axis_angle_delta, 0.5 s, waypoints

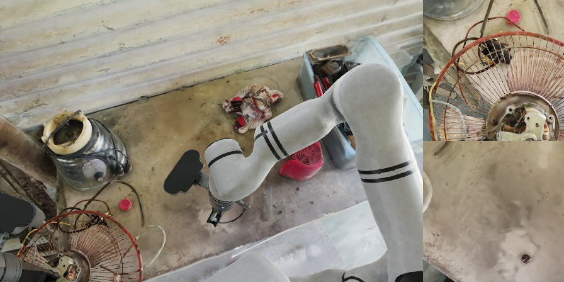R 253 -57 87, -1 1 -100, 55 -84 -1, 28. L 268 304 208, 1 -1 -100, -71 -71 0, 8. Camera 106 39 864, 39 -19 -90, -44 -90 0

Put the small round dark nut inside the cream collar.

right position: 1.4 0.7 -6.0; rotation: -0.38 -0.01 0.93 0.8; gripper: 2.8
left position: 0.0 0.0 0.0; rotation: 0.95 0.30 -0.04 0.1; gripper: 0.0
